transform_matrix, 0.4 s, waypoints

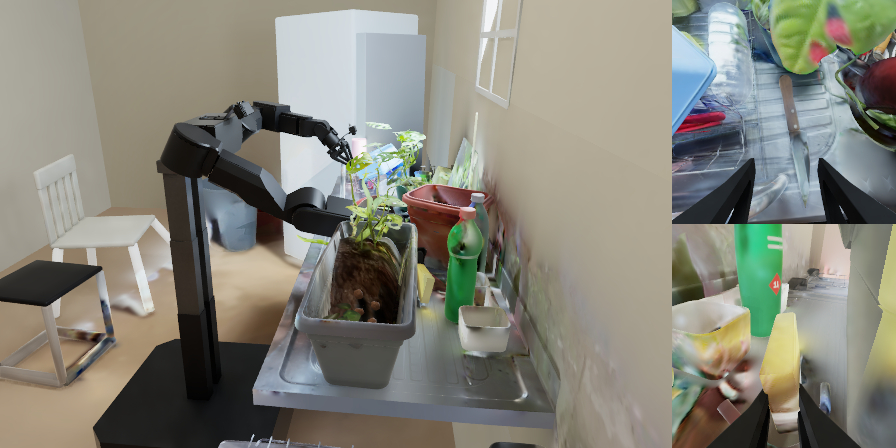R 627 -291 36, 32 -94 -12, -95 -32 4, 19. L 389 401 171, 66 -5 -75, -7 -100 1, 48. Camera 545 -1481 608, -10 93 -34, 99 11 0
right matrix: 0.074 -0.946 0.315 0.627 -0.101 -0.322 -0.941 -0.291 0.992 0.037 -0.119 0.036; gripper: 0.019
left matrix: 0.748 -0.073 0.660 0.389 -0.050 -0.997 -0.054 0.401 0.662 0.007 -0.750 0.171; gripper: 0.048

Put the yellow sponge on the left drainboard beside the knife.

right matrix: 0.069 -0.948 0.310 0.626 -0.091 -0.315 -0.945 -0.295 0.993 0.037 -0.108 0.038; gripper: 0.006
left matrix: 0.749 -0.073 0.659 0.389 -0.049 -0.997 -0.055 0.402 0.661 0.009 -0.750 0.171
